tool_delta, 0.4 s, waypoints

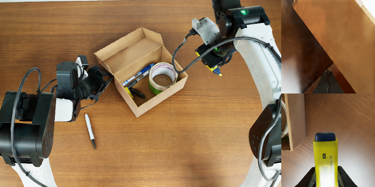R 207 753 397, -10 98 15, 83 0 56, 23. L -89 875 400, 63 47 61, 41 -88 25, 0. Camera 916, 1 93 36, 100 -1 0

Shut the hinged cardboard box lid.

R500500500500500500477 L540523500494509497500
